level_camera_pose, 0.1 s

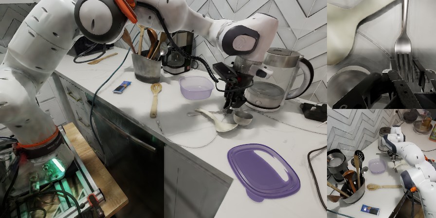R 274 391 557, -14 99 -1, -8 0 100, 24. Camera 413, 0 58 82, 100 0 0
R568598389486599499492500600024

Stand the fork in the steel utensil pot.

R568597390486599498488500599000
